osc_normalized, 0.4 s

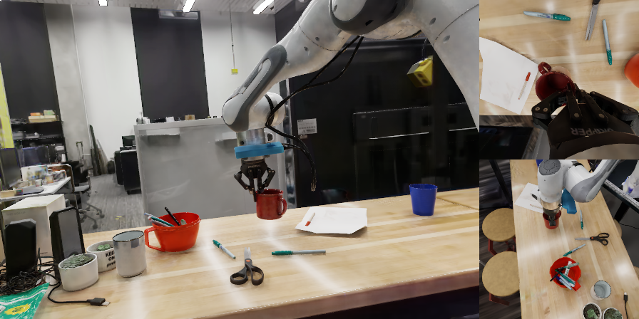R 660 -96 116, -4 -4 -100, 58 81 -5, 7. Camera -28 544 354, 76 -64 -12, -65 -76 -7

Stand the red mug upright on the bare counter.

[0.028, 0.257, -0.224, -0.023, 0.021, 0.121, 0.99]
